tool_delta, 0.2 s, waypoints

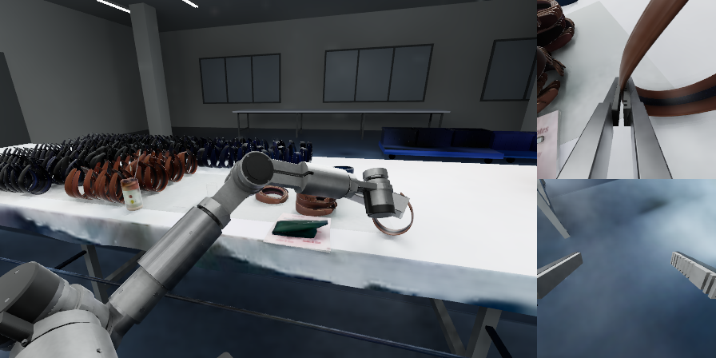R 694 708 55, 56 66 50, 69 -3 -73, 92. L 334 356 750, 34 60 72, 82 19 -55, 4. Base. Head 47 19. Camera 437, -1 31 95, 100 2 0

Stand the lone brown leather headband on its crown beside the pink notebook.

R500500500 L495502504500500500496 B500500500
